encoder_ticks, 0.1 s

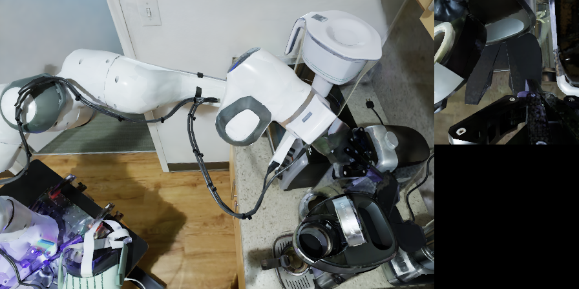R joints -10 54 -70 -71 22 154 30, 487 -750 407, 6 -89 -46, 100 6 0, 0. Camera 96 -637 937, 45 29 -84, 55 -84 0
1931,2658,1255,1236,2294,3804,2385,0

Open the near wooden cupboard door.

2032,2622,1210,1121,2281,3834,2387,0
